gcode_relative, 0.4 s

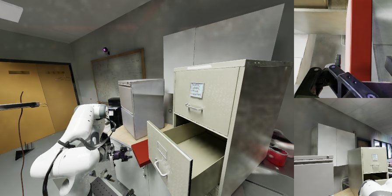R 440 58 21, 62 -78 0, 0 0 -100, 76. Camera -89 -497 730, 81 54 -23, 54 -84 -5

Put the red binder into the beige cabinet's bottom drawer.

G91 G1 X16.9 Y-28.8 Z-0.6 A0.0 B0.0 C0.0 S76.1
